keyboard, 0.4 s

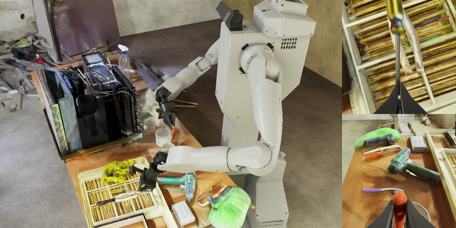R 9 1143 1541, 31 42 -85, -94 -1 -34, 15. L -141 1246 1191, -50 87 -3, -2 2 100, 3. Camera 1340, 0 56 83, 100 0 0

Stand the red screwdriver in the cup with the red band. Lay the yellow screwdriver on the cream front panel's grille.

R> a18 r6 s16 k7 e8 l2 x15 L> a15 f10 s21 q11 x3
